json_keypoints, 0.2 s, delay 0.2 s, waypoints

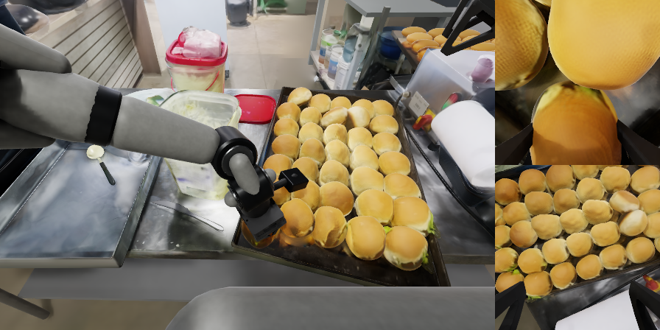R 523 -293 348, 21 36 -91, 87 -50 0, 89. L 343 28 36, 12 -23 -96, -88 -48 1, 55. Base. Camera 65 61 500, 70 0 -71, 0 -100 0
{"right": {"points": [497.3, -336.8, 456.7, 475.6, -266.0, 347.6, 570.2, -320.7, 348.0]}, "left": {"points": [328.4, 56.0, 151.9, 309.7, 10.0, 36.4, 375.4, 45.6, 35.7]}, "base": [0.0, 0.0, 0.000]}

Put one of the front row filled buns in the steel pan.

{"right": {"points": [497.2, -336.2, 457.4, 475.5, -265.3, 348.3, 569.7, -320.6, 348.4]}, "left": {"points": [327.7, 61.0, 162.0, 311.1, 15.5, 46.4, 374.6, 50.1, 46.3]}, "base": [0.0, 0.0, -0.001]}
